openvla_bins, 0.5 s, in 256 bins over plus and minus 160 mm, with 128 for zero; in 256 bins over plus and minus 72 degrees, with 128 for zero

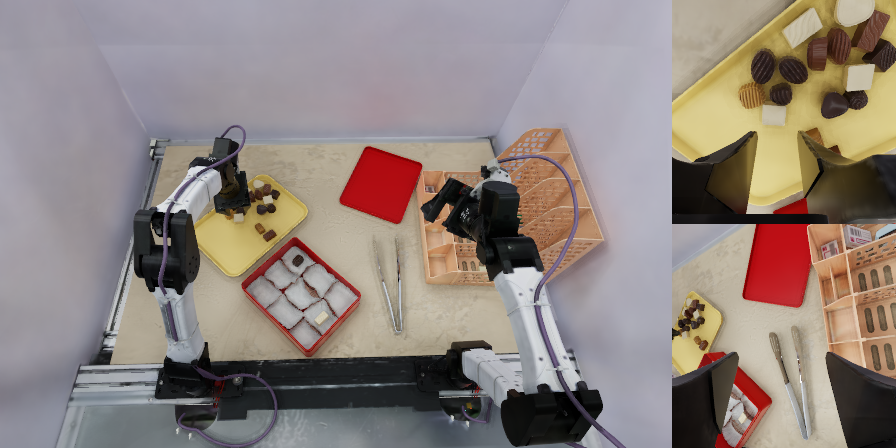R 243 -25 865, -15 -42 89, 89 35 31, 87. L -282 -42 1080, -9 17 98, 97 -19 12, 42. Camera 979, 2 -51 -86

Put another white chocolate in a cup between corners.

128 128 128 128 128 128 255 128 127 128 128 128 129 125
